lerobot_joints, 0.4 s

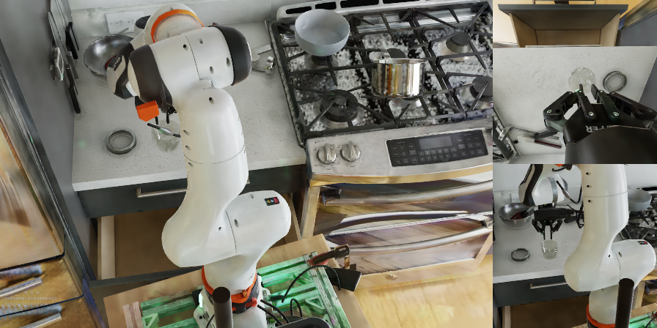R joints 1 17 1 -126 1 145 12, 558 30 114, 1 1 -100, 18 98 2, 27. Camera -626 161 1381, 59 -19 -78, -30 -95 0
{"j1.pos": 1.4, "j2.pos": 17.0, "j3.pos": 1.4, "j4.pos": -126.2, "j5.pos": 1.1, "j6.pos": 144.8, "j7.pos": 11.9, "grip.pos": 30}

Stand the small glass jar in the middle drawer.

{"j1.pos": 3.4, "j2.pos": 18.8, "j3.pos": -0.7, "j4.pos": -124.7, "j5.pos": 0.5, "j6.pos": 144.5, "j7.pos": 13.6, "grip.pos": 30}
